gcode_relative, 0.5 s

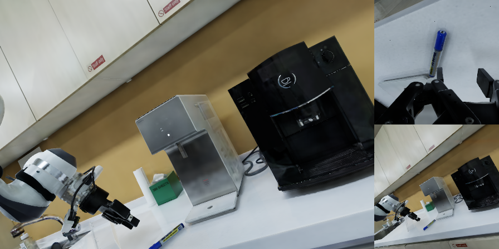R 549 214 96, 30 -37 -88, 45 87 -21, 51. Camera 31 -296 272, 93 36 3, 33 -82 -46

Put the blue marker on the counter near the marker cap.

G91 G1 X14.3 Y-42.7 Z-35.4 A8.9 B-0.5 C-6.4 S50.4
